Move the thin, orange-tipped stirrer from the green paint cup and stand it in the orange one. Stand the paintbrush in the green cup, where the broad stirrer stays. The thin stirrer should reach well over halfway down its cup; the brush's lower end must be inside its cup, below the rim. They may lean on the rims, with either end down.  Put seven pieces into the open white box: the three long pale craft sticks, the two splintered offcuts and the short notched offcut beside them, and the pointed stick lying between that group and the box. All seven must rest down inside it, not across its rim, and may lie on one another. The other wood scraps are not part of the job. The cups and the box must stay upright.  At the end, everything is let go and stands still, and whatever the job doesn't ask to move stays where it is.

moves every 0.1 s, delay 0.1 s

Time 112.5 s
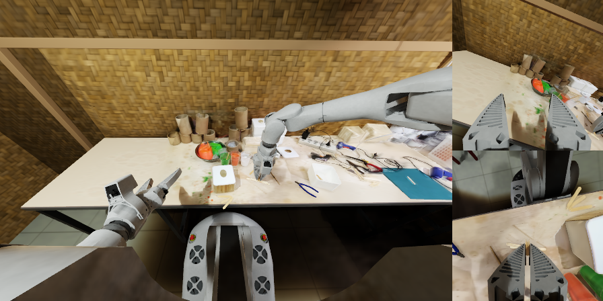C542 R546646357501600500402501518009e606529308 L439604331498539592594469516119e458558170 E500542

R500499498
R500499498
R499499498
hold
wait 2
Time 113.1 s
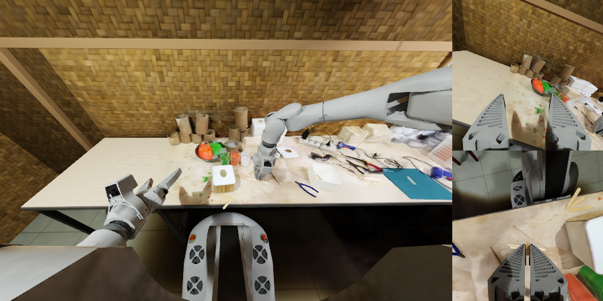C542 R546646356501600500402501518009e607528307 L439604331498539592594469516119e458558170 E500542

R505498500
R511496501500499500500
R525491502500496500500
R536487504500494500500
R551483507500494500500
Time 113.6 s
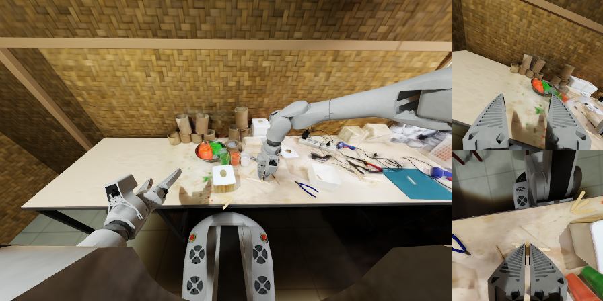C542 R552643356500600499401501514009e609527305 L439604331498539592594469516119e458558170 E500542

R562480508501493500500
R570481508501492500500
R572483507500492501500
R574487505500492500500
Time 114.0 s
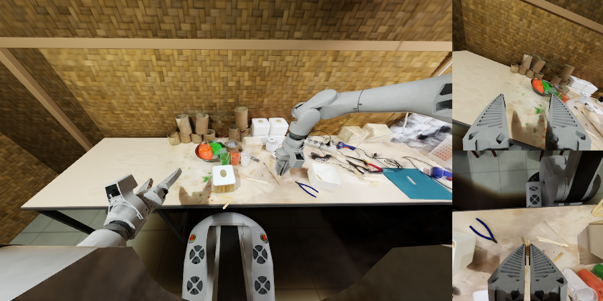C542 R576636358500600499400500502009e617524298 L439604331498539592594469516119e458558170 E500542

R574489506500493500500
R573494504500494500500e506511492
R573500501499494500500e503512495
R569506495498495500500
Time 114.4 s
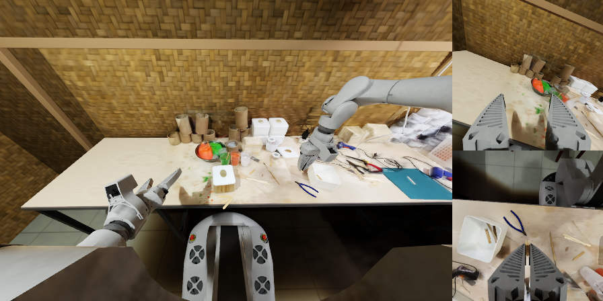C542 R605632362501600501400501491009e620525293 L439604331498539592594469516119e458558170 E500542

R565504498498495501500
R556508500499496501500
R551512501499496501500
R531525504500497500500
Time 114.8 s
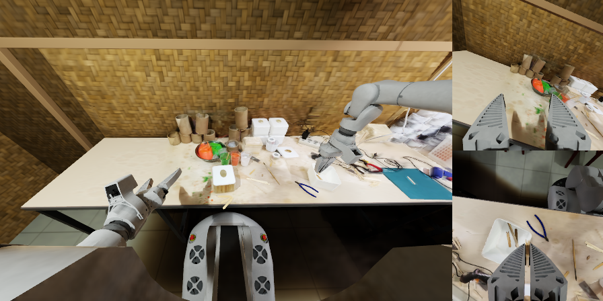C542 R631636360500600498401500484009e621528293 L439604331498539592594469516119e458558170 E500542

R512535507e494510506
R502540502e494512506
R501533505
R499524503
